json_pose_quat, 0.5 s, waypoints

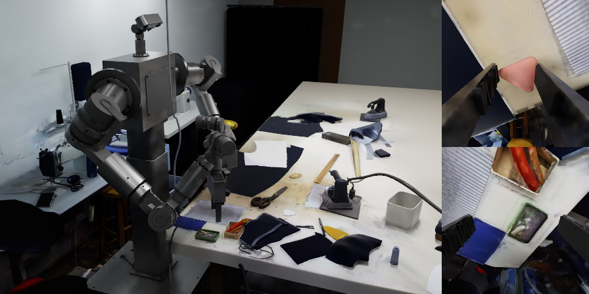R 388 -272 94, 1 0 -100, 50 -86 0, 96. L 293 36 52, 0 0 -100, -53 -85 0, 38. Camera 896 -1615 886, -32 88 -34, 94 34 0
{"right": {"position": [0.388, -0.272, 0.094], "rotation": [0.002, 0.965, 0.261, 0.002], "gripper": 0.096}, "left": {"position": [0.293, 0.036, 0.052], "rotation": [0.001, 0.962, -0.274, 0.000], "gripper": 0.038}}

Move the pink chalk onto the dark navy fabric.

{"left": {"position": [0.338, 0.085, 0.077], "rotation": [0.035, 0.965, -0.257, 0.029], "gripper": 0.028}}
